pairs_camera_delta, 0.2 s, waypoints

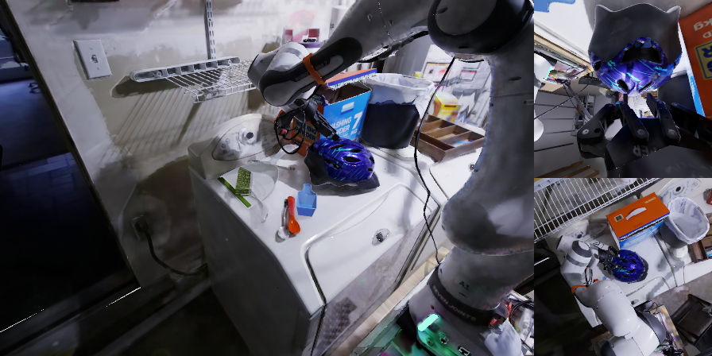R 224 -145 864, 77 52 36, 1 -58 81, 41. Camera 558, 1 -82 -58

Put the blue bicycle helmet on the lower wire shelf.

position x=-1 y=+3 z=+3 rotation rx=-0.1 ry=+0.3 rz=-0.5 grip=+1
